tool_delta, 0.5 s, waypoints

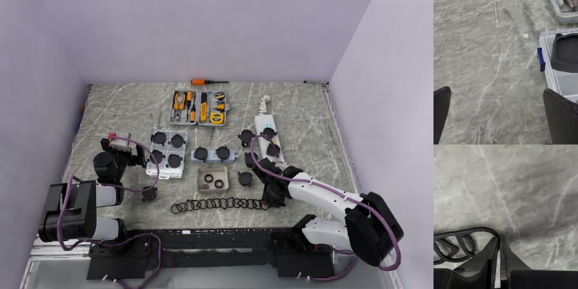R 205 937 325, 8 97 25, 96 -1 -26, 3. L -312 863 523, 12 18 98, 99 8 -14, 88. Camera 953, 1 85 52, 100 -1 0

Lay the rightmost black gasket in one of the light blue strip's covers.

R533478429498502486497 L500500500
